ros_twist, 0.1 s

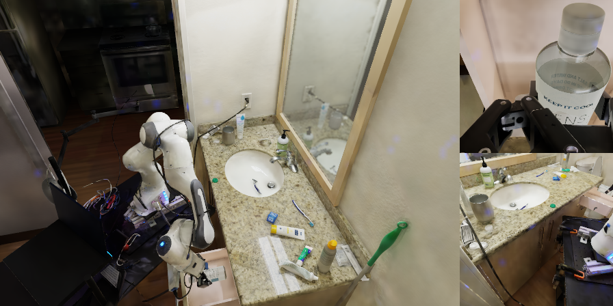R 556 -165 -33, 24 36 -90, -78 62 3, 57. Camera 1041 -589 1211, -49 58 -64, 76 64 0

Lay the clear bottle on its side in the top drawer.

twist: {linear: {x: -0.004, y: 0.002, z: -0.122}, angular: {x: 0.00, y: 0.00, z: 0.00}}
gripper: {position: 0.016}
